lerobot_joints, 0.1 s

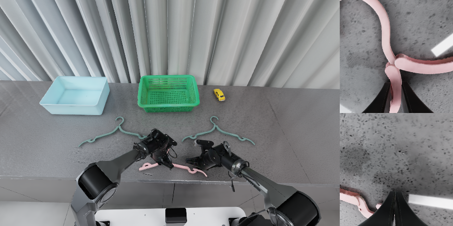R joints 29 86 -50 7 48 28, 246 -137 15, 15 18 -97, -3 -98 -19, 0. L joints -45 111 -83 0 69 0, 274 47 13, -1 2 -100, -68 -73 -1, 11. Camera -47 16 788, 63 -3 -78, -2 -100 2
{"right_j1.pos": 29.2, "right_j2.pos": 86.4, "right_j3.pos": -50.5, "right_j4.pos": 7.3, "right_j5.pos": 47.7, "right_j6.pos": 28.0, "right_grip.pos": 0, "left_j1.pos": -44.7, "left_j2.pos": 110.7, "left_j3.pos": -82.9, "left_j4.pos": -0.1, "left_j5.pos": 68.8, "left_j6.pos": -0.1, "left_grip.pos": 11}

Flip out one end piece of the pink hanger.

{"right_j1.pos": 37.3, "right_j2.pos": 82.9, "right_j3.pos": -46.2, "right_j4.pos": 0.4, "right_j5.pos": 50.5, "right_j6.pos": 20.6, "right_grip.pos": 0, "left_j1.pos": -44.7, "left_j2.pos": 110.7, "left_j3.pos": -82.9, "left_j4.pos": 0.0, "left_j5.pos": 68.8, "left_j6.pos": -0.1, "left_grip.pos": 0}
